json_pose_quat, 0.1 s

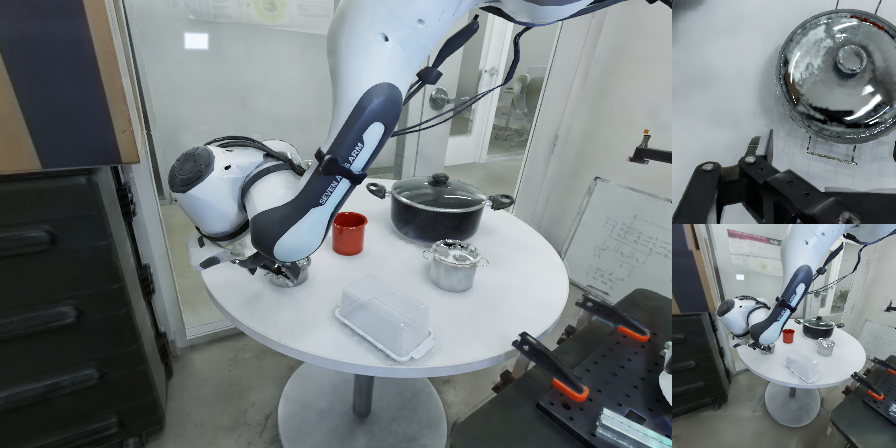R 607 311 27, 33 -44 -83, -82 -57 -2, 82. Camera 34 548 449, 74 -50 -44, -55 -83 2
{"arm": {"position": [0.607, 0.311, 0.027], "rotation": [0.123, 0.847, -0.447, 0.260], "gripper": 0.082}}

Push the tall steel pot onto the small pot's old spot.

{"arm": {"position": [0.575, 0.286, 0.077], "rotation": [0.147, 0.820, -0.496, 0.243]}}
